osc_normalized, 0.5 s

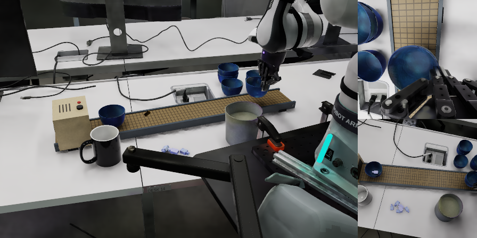R 500 -131 116, 18 0 -98, -98 8 -18, 4. Camera -384 528 667, 79 -30 -54, -36 -93 0

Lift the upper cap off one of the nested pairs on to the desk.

[-0.410, -0.067, -0.122, 0.005, 0.021, -0.012, 1.00]
